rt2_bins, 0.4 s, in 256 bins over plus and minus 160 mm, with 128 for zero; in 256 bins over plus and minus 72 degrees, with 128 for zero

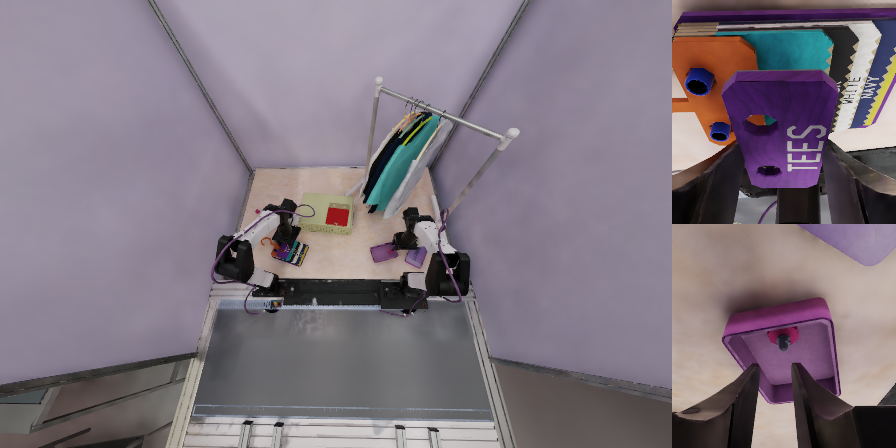R 193 -272 58, 0 0 -100, -100 1 0, 24. L 195 257 77, 0 5 -100, -32 -95 -5, 54. Camera -164 -15 962, 47 3 -88, 1 -100 -3

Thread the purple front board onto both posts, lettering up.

0 121 128 111 128 131 125 187 136 154 125 112 133 129 144
